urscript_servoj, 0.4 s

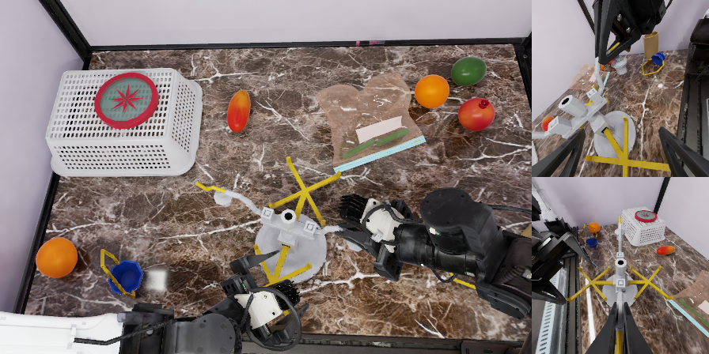R joints 59 66 50 -16 -12 -9, 180 -74 231, 30 81 -51, 94 -34 1, 9. L joints -88 79 38 15 -34 4, 110 15 178, 58 -73 -36, -81 -50 -29, 94. Camera -6 -5 850, 41 8 -91, 4 -100 -7
servoj([1.0375, 1.1542, 0.8790, -0.2730, -0.2034, -0.1516]) # right
rq_move(232) # right
servoj([-1.5302, 1.3718, 0.6701, 0.2628, -0.5876, 0.0755]) # left
rq_move(4) # left

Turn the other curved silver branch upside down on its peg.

servoj([1.0353, 1.1517, 0.8694, -0.2665, -0.2072, -0.1516]) # right
rq_move(165) # right
rq_move(0) # left
